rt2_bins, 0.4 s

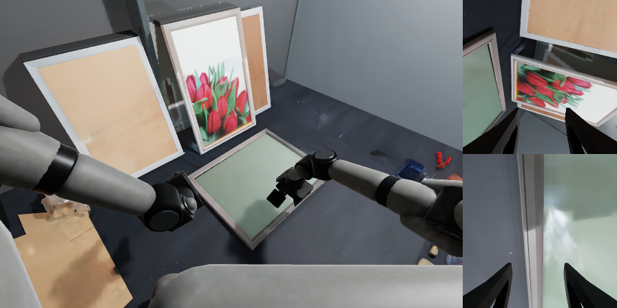R 500 -147 77, -2 -5 -100, 75 66 -5, 47. L 445 199 250, 87 24 -42, 28 44 85, 41. Base. Camera 64 60 750, 69 0 -72, 0 -100 0

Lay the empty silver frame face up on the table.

0 129 128 125 128 127 127 120 128 128 124 128 128 128 137 128 128 128
